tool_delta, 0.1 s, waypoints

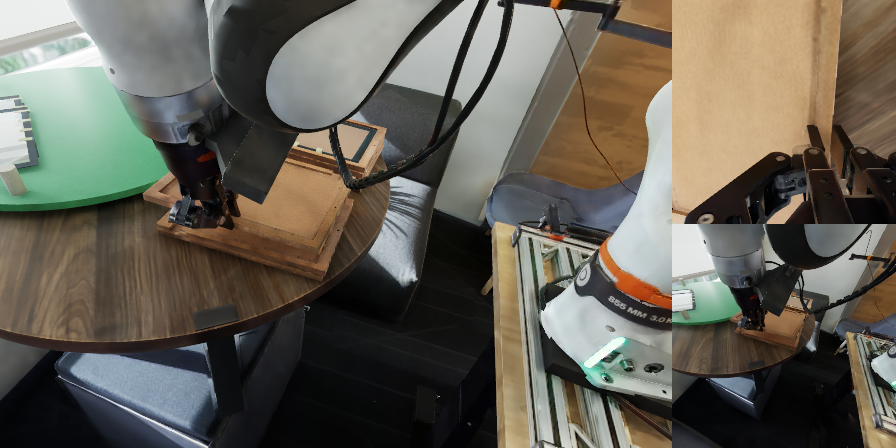R -101 315 369, 8 95 30, -29 31 -91, 14. Camera 391, 8 65 76, 99 -12 0

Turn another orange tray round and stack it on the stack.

R508488473498501499486
